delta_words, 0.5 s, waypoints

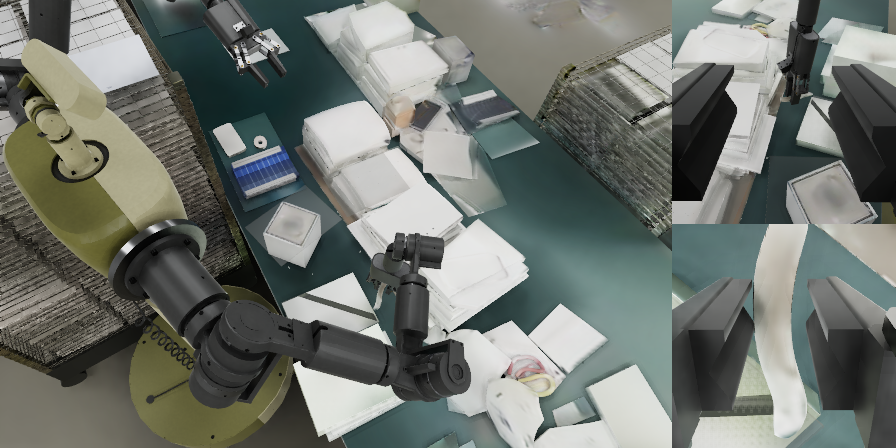R 134 1152 498, 0 99 15, 92 6 -40, 22. L -152 697 843, 62 43 -66, -73 -1 -69, 40. Camera 1235, 0 85 52, 100 0 0

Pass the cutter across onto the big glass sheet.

R left 9 up 150 away 13 tipnear 4 cw 13 tipleft 17 close 22 L open 3
